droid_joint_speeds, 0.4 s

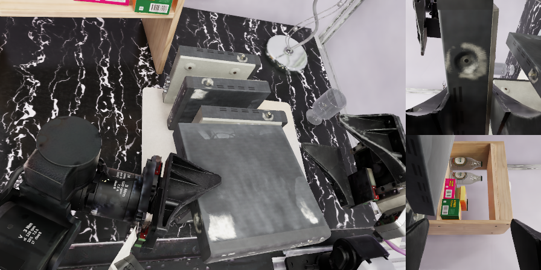R joints 0 33 32 2 -81 -89, 178 -138 333, 14 99 0, 0 0 100, 87. L joints -31 44 32 4 75 88, 119 55 299, -28 -96 -4, -16 9 -98, 33. Camera 5 202 697, 42 -33 -85, -14 -94 29

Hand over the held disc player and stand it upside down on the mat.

[0.00, 0.00, 0.01, 0.01, 0.01, 0.01, 0.00, 0.00, -0.01, -0.01, 0.03, 0.00, -0.01, 1.00]
